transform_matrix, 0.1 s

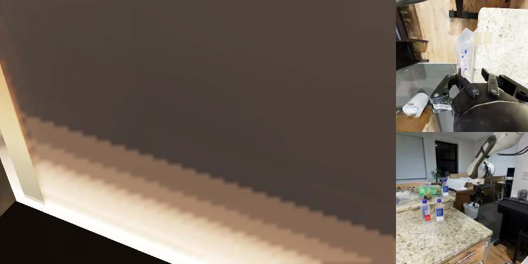R 532 -107 116, 0 0 -100, 0 100 0, 64. Camera 129 945 849, 31 -68 -66, -91 -41 0
matrix: -1.000 -0.003 0.002 0.532 -0.003 1.000 -0.004 -0.107 -0.002 -0.004 -1.000 0.116; gripper: 0.064

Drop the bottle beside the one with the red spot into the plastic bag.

matrix: -1.000 0.005 0.011 0.547 0.005 1.000 -0.006 -0.073 -0.011 -0.006 -1.000 0.135; gripper: 0.065
